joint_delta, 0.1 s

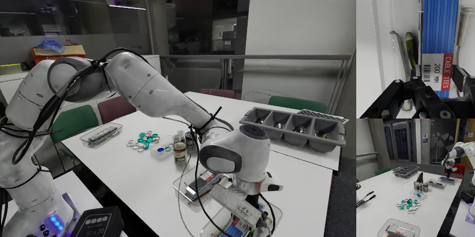R joints -37 44 -18 -93 18 133 -57, 424 -543 67, 0 0 -100, 10 100 0, 48. Camera 27 -674 627, 65 64 -41, 68 -73 -7

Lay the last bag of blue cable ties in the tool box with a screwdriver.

R500500500500500500500521
